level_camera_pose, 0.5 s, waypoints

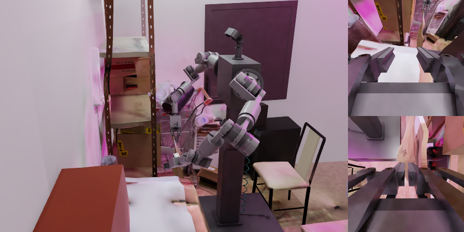R 18 1027 2223, 4 92 -39, -99 0 -10, 6. L -6 842 1495, -23 59 77, 96 0 28, 49. Camera 1060, 0 34 94, 100 0 0
R505757806504592461401500490006 L499710624477559577596500528049

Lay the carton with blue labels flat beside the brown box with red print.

R504756806505592461401500489000 L499709622477559577596500528050
